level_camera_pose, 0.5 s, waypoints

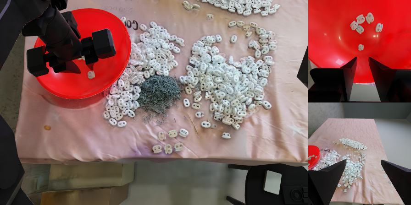R 244 269 163, 0 63 78, 100 0 0, 86. L -208 483 230, 2 100 -6, 97 0 25, 29. Camera 555, -7 96 28, 100 7 0
R561567291500563578600500500086 L448621308502600494597500525029

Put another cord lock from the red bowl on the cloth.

L446627310502600494597500524030
